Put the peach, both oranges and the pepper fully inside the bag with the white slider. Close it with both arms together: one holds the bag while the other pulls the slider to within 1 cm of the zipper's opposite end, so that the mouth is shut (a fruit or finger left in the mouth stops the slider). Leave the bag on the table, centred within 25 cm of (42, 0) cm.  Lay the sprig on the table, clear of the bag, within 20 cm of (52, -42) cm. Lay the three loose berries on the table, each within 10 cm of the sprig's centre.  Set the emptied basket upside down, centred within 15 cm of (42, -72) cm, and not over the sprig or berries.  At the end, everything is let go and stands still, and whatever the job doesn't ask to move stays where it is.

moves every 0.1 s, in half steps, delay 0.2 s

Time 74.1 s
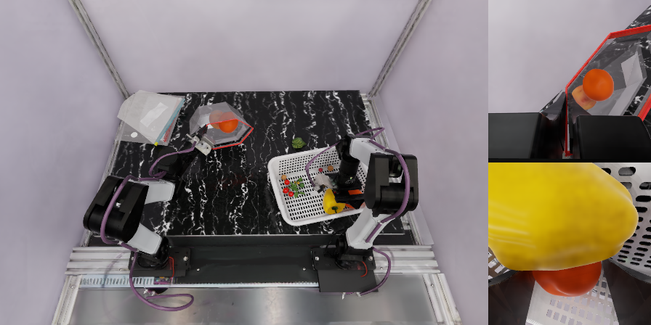C559 R599725345503596471494529596083 L474682396555484582573558463001

R508500494496496496495
R510500494496496498495
R510500494496496498490
R508500494496496496490
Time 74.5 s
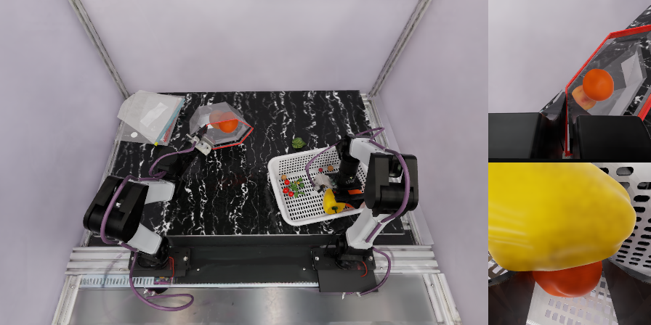C559 R599725345503596472494529596080 L474682396555484582573558463001

R508500494496496498490
R506500494496496498490
R506500494498498498495
R504500494498498498495
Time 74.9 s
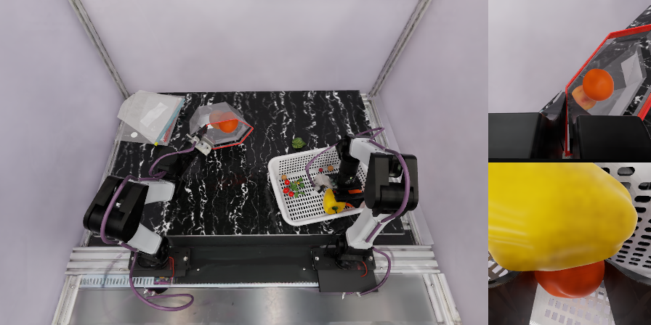C559 R599725345504596471493529596075 L474682396555484582573558463001

R504500494498500498495
R502500494498500500505
R500500494
R500500494
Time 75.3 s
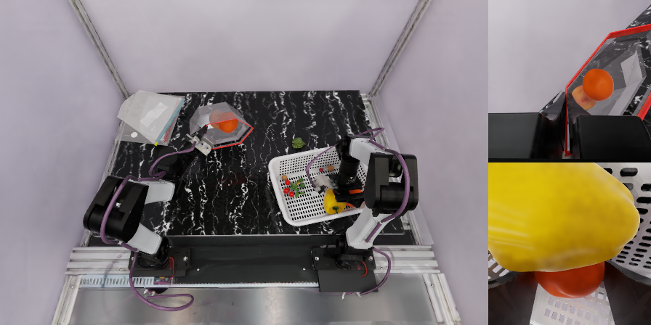C559 R600725345505596471492529595075 L474682396555484582573558463001

R500500494
R500500496
R500500496
R500500496
R498500496
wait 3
R498448502502504502500
R494396506504506504500
R490352516512516516500
R483324534527526525500
R455342531531534537500
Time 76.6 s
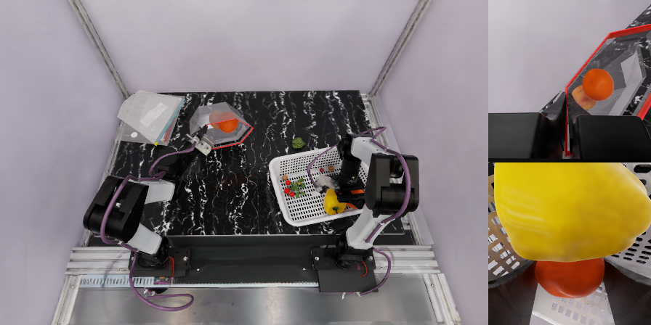C559 R601717345504595470493531595075 L474682396555484582573558463001

R427372522529536545500
R381412527527538553500
R353434538532544557500
R335444553538546559500
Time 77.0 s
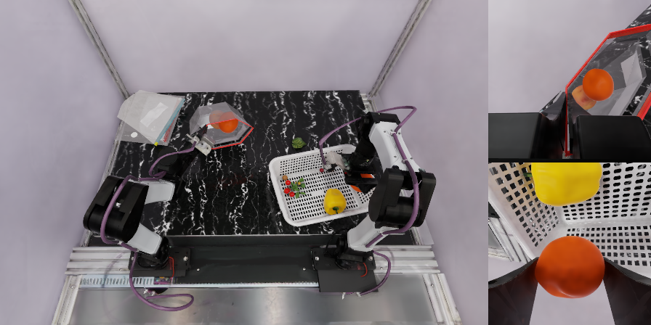C559 R597699349488598484504517598075 L474682396555484582573558463001

R326446565544548559500
R326446575548550559500
R328450577546552561500
R328450581546552563500
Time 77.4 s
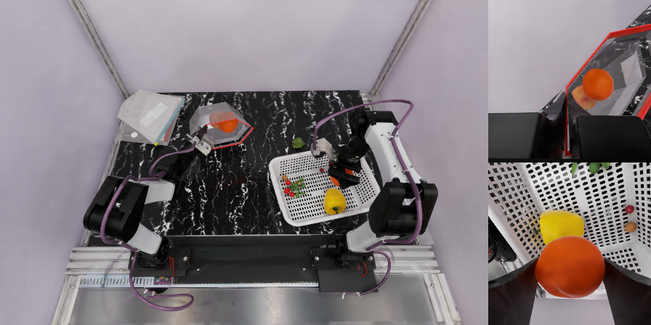C559 R575694352463593503521506598075 L474682396555484582573558463001

R326446589548552565500
R327438595550552565500
R325426601552552567500
R325416605554552569500
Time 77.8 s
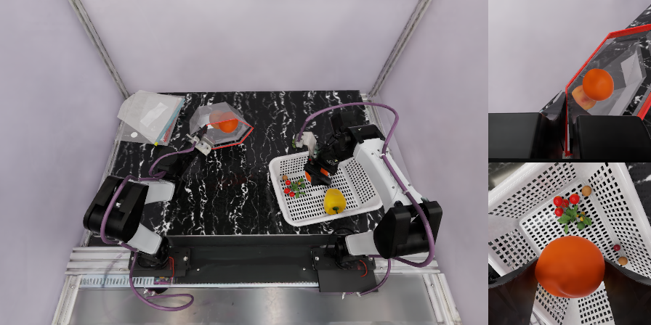C559 R556694355450584521539500592075 L474682396555484582573558463001

R329410609556554569500
R331400611560558568500
R333390611562558570500
R333380611564560574500
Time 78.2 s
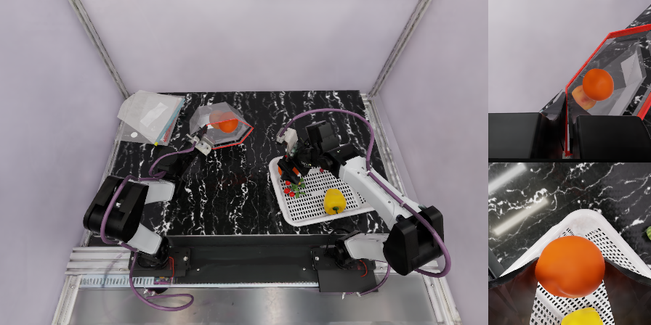C559 R530696362441566546559497581075 L474682396555484582573558463001

R335378609562560576500
R341378604560560578500
R343370598562560582500
R388368579552546571500
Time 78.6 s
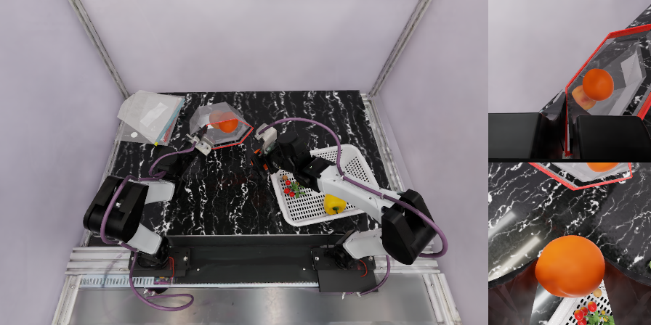C559 R506695371443545569575495566075 L474682396555484582573558463001

R430360560544534561500
R463346547538522555500
R471346541533516549500
R471364529529508543500
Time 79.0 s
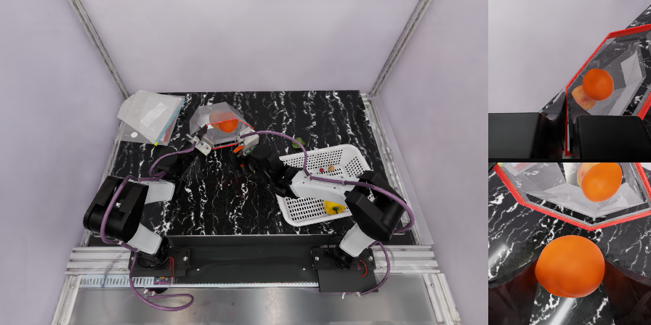C559 R495696377451530582585496553075 L474682396555484582573558463001

R471376523525506539500
R473386519523502535500
R478410511519500527500
R486438502515498520500
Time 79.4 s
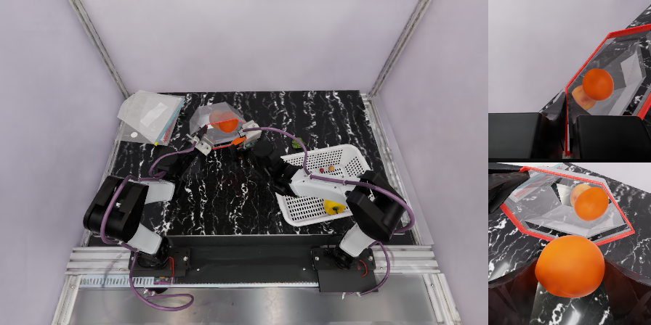C559 R492687381452520585587502549075 L474682396555484582573558463001

R490466498510498512500
R494486500506498506500
hold
R500510498
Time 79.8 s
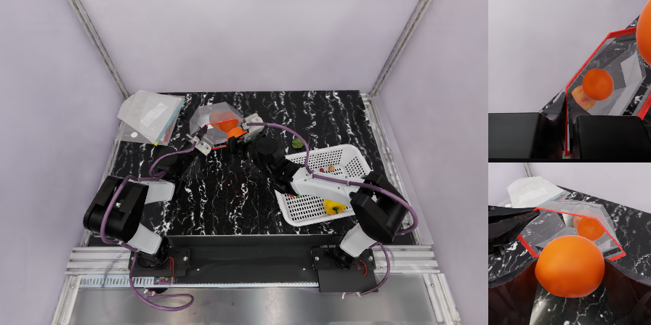C559 R491678383451509587587507549075 L474682396555484582573558463001

R500514498
R500516498496500494500
R500516496496500494500
R500516498496500494500
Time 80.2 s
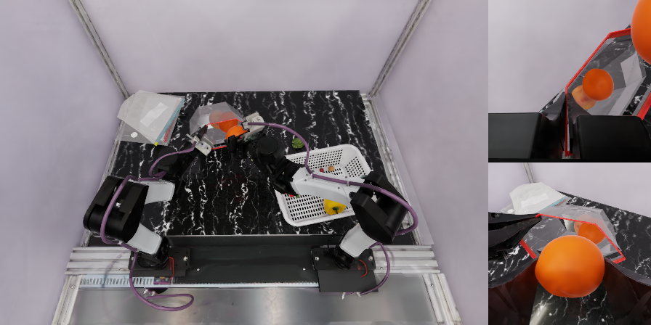C559 R491677383451508587587507549075 L474682396555484582573558463001

R500516498496500494500
R500516498
R500514498
R500510498
R500508500
hold
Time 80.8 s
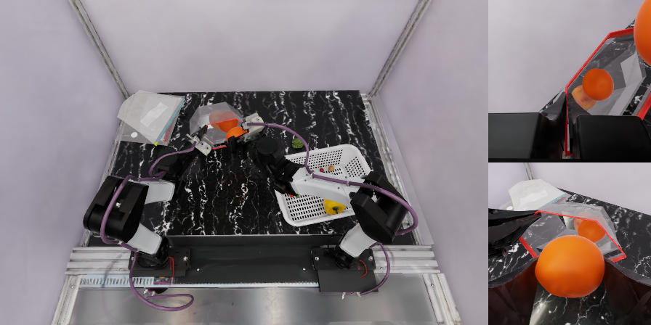C559 R491678382451510586587507549075 L474682396555484582573558463001

hold
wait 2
R475514521504496500500
R451526537506492498500
R433538554508490498500
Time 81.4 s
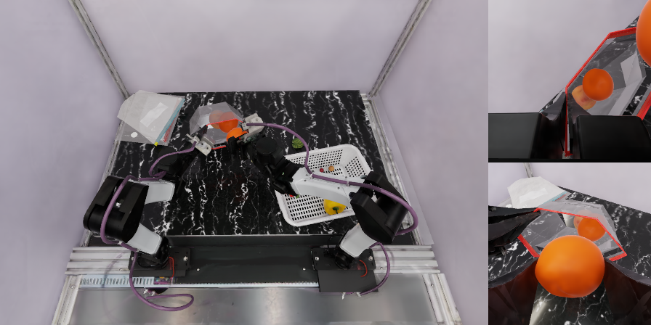C559 R491679382451511586587506549075 L474682396555484582573558463001

R428534560510490500500
R442518562512490506500
R456512565512492508500
R470510571512494510500
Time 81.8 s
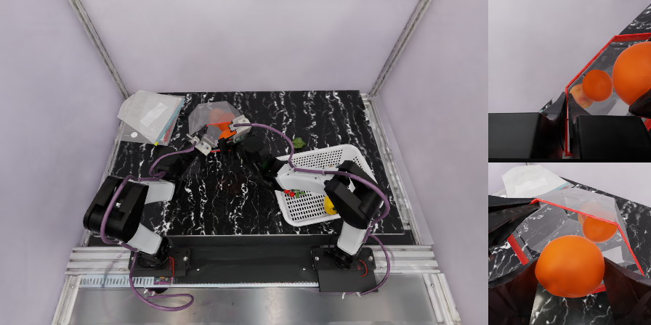C559 R481691390449515585586502551075 L474683396555484582572558463001

R478510575510496510500
R487504554508496508500 L500492500
R497498534506496506500 L500490500
R504492516506498504514 L500486500
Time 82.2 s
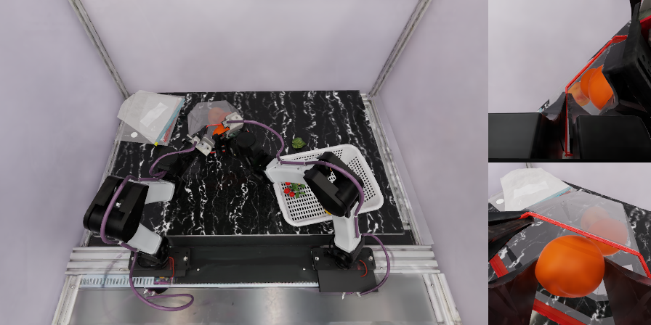C559 R476695398448511584585503552075 L474684396555486582572558462001

R506488516506500504511 L500486500
R508488516506502504509 L498486500
R515492520 L500486500
R515496520 L500488500
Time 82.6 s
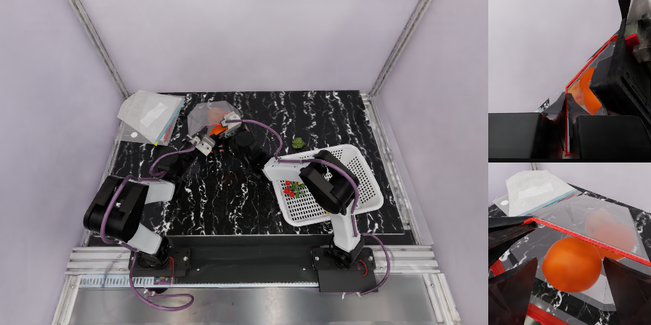C559 R474695398445509583583504555086 L474684396555486582572558462001

R514500518 L500490500
R526476481 L500492502
R537452447 L500492500
R566430418 L500492500
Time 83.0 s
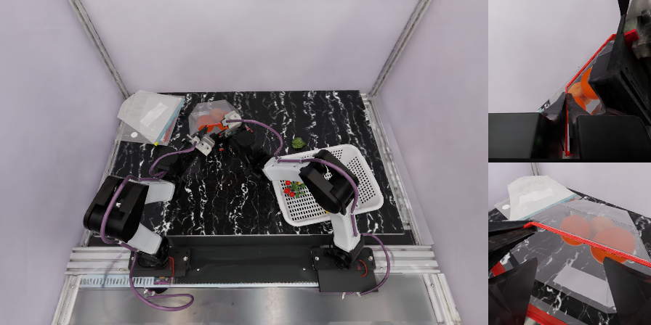C559 R474694399444507583583504556085 L474684396555486582572558462001

R589408398498504498500 L496494502
R613424395490508494500 L488498506502494502500
R617454395482504492500 L490504506498494502500
R627514398466508485500 L494506504
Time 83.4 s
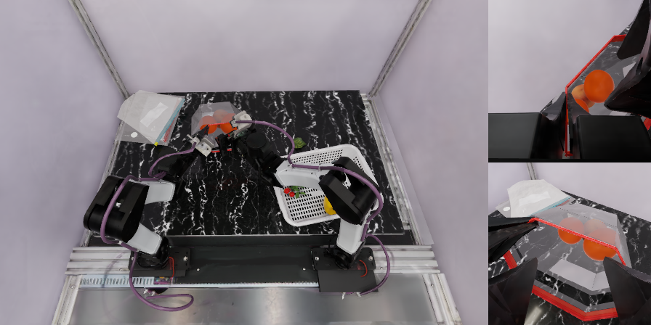C559 R484683391447506585585504553085 L475682395557483581572558462001

R637566404451512477500 L498508504
R639598404441514474500 L498508502
R643610400437516472500 L500508502
R645612396435516472500 L500508502
